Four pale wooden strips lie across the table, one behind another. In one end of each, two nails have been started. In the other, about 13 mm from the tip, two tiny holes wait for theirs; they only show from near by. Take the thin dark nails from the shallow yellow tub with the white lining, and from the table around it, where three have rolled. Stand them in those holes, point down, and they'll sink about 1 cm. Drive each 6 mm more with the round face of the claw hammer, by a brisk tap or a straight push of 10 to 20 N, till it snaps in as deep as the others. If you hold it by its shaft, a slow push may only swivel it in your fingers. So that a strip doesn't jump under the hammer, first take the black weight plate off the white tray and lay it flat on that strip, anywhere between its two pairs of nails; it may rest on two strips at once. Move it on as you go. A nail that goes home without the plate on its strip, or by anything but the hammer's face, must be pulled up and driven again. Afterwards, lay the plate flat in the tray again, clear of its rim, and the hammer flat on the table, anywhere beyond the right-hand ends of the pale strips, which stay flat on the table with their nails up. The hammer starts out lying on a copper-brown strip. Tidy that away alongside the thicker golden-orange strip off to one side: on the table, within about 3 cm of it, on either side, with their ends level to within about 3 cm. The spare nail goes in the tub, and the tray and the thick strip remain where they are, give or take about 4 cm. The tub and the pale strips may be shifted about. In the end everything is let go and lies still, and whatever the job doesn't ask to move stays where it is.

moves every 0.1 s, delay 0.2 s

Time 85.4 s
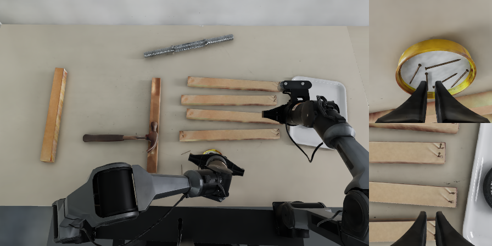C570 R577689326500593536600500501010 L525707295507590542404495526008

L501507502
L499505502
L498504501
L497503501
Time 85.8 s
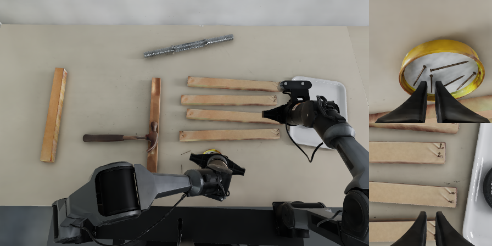C570 R577689326500593536600500501010 L527709296509590542404498527008

L497503501
L497503501
L498503501
hold
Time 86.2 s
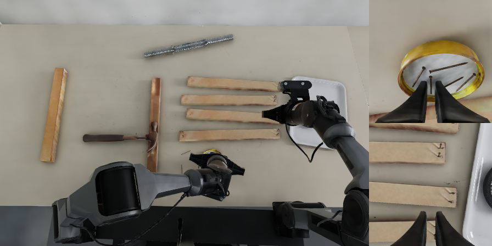C570 R577689326500593536600500501010 L526709296509590542403498526008

hold
hold
L499501500500500500492
L499501500500500501492
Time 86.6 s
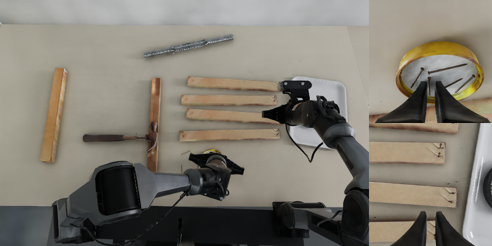C570 R577689326500593536600500501010 L526709296509590542403498526008

hold
hold
hold
L499500500
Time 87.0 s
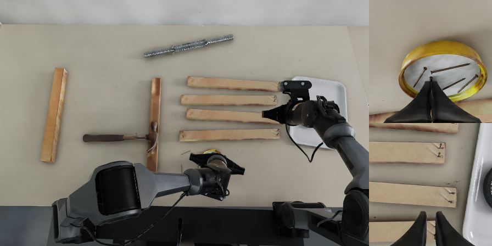C570 R577689326500593536600500501010 L527709296511590542403499526000

hold
L499494500
L500488500
L501481499
L504474500
L507475500500500496500
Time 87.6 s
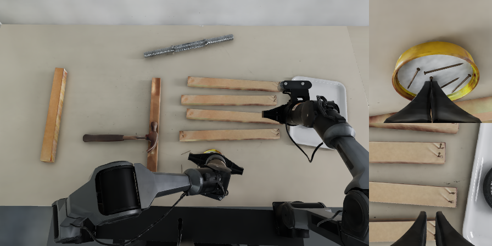C570 R577689326500593536600500501010 L525709296507591542403495526000

L508481500500500496500
L507488500500500496500
L506490500501500497500
L507490500501500497500
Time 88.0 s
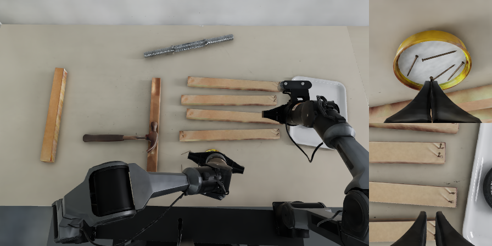C570 R577689326500593536600500501010 L525705296507591541403496525000

L507490500501500497500
L506492499500500497500
L504495499
L503498498
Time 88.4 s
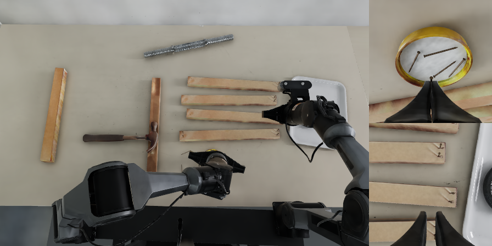C570 R577689326500593536600500501010 L526703296508590542403497525000

L502499499
L502500499
hold
hold
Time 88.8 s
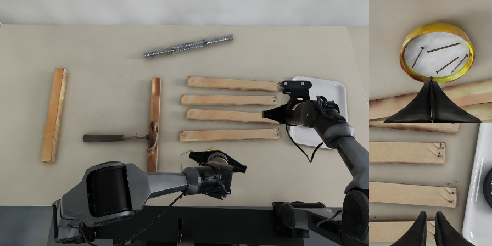C570 R577689326500593536600500501010 L526702296509590542403498525000

L497495507500495493500
L493489515500490487500
R490499497499504505505 L489486521500486482500
R481498494499507509505 L487486526500485481500
R473498491498509512500 L486488527499484480500
R468497490497510514500 L487489526498485480500
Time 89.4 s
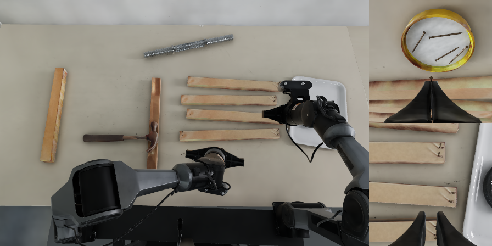C570 R575689326499593536600502498014 L524698300518588543402514512000

R468498488496511514500 L487490525497485480500
R468498487495511514500 L487490524496485481500
R468499486495511513500 L487491523495485481500
R468500486494510513500 L487491523495485481500
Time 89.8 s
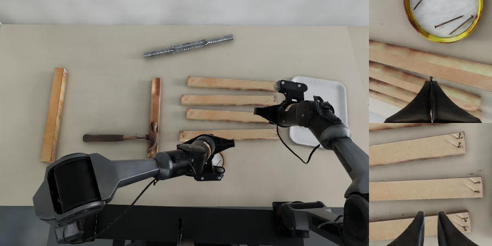C570 R566688324490594533598516486014 L520693309530584546407536494000

R468501486493510513500 L487493523494485481500
R469502485492510513500 L487494523493485481500
R469503485491510512500 L487495522492485481500
R469504486490510512500 L487495522492486481500
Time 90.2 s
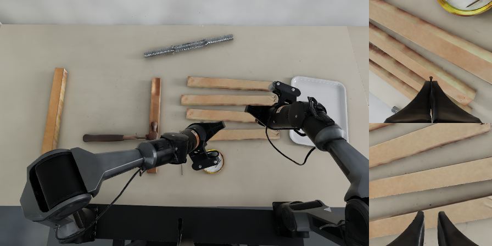C570 R557688321481594530593527473014 L516690316539579547420554476000

R470505486489510511500 L487496522491486481500
R470505487488509511500 L487497522490486481500
R470504488488509510500 L487498521489486481500
R470504489488509510500 L486499520488487481500
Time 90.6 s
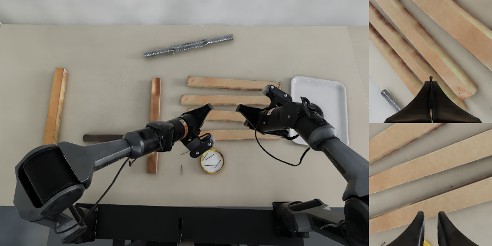C570 R548689318474594523585534460014 L512688325547574548438567458000

R470505488487510510500 L486500520487487481500
R470506488487510509500 L487501520486487481500
R470506488487509508500 L487504520485488482500
R471506488487509508500 L487507519484489483500
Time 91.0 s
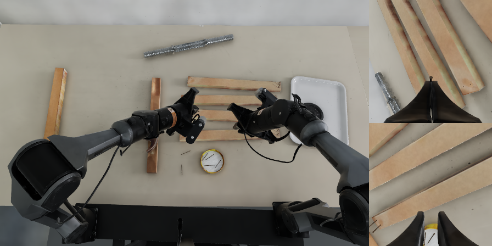C570 R540691315467593514577536447014 L508686333555568548461572442000

R472506488486509507500 L488507520483489482500
R472506487485509507500 L489506521483489482500
R472507487485509506500 L490506521483490482500
R472507487485509506500 L489507521482491483500
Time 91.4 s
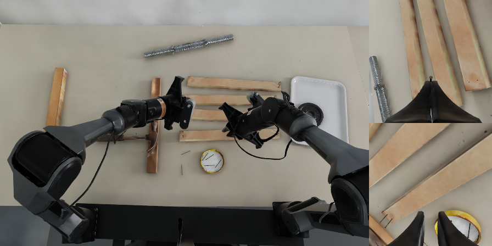C570 R532693313462592506568533435014 L503687340562565545484566427000

R472508487485509505500 L489508521481492483500
R472508487485509505500 L489508521481492483500
R472508487485509505500 L489509520480493483500
R472508487484509504500 L488510520480493483500
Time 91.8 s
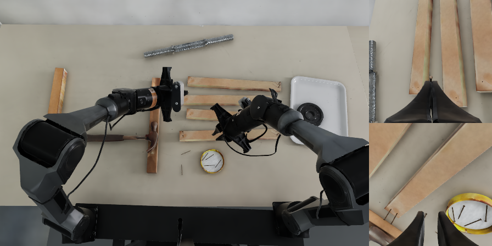C570 R524697310457590497559525424014 L499689347569560541505553415000

R472508487484509504500 L488512520479494483500
R473509487484509503500 L488513520479495483500
R474510487485508503500 L488513518479497484500
R477509488487507502500 L489513515481498486500
